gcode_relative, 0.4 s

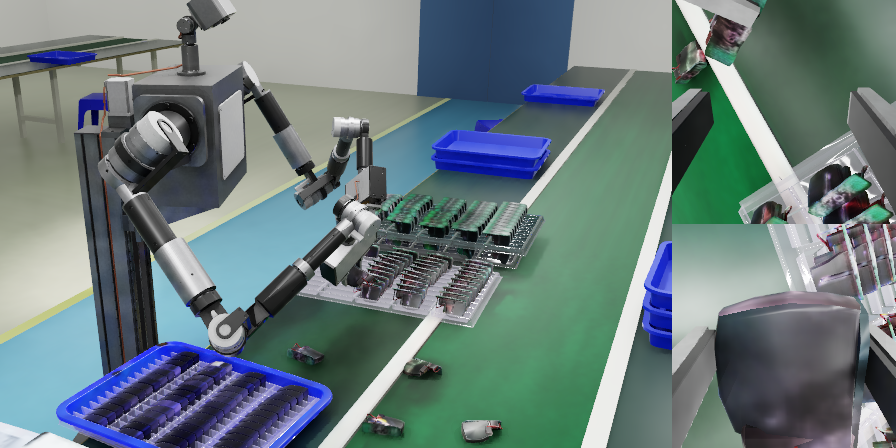R 390 -115 138, 0 62 -78, 56 65 52, 46. L 416 -19 193, 6 -60 -80, -46 69 -56, 47. Camera 528 -1777 873, -10 93 -34, 99 10 0

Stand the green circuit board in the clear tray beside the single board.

T1 G91 G1 X12.1 Y-6.8 Z8.8 A3.2 B-17.5 C19.1 S34.7
T2 G91 G1 X0.5 Y-39.9 Z3.4 A-2.4 B-14.0 C-15.2 S45.5
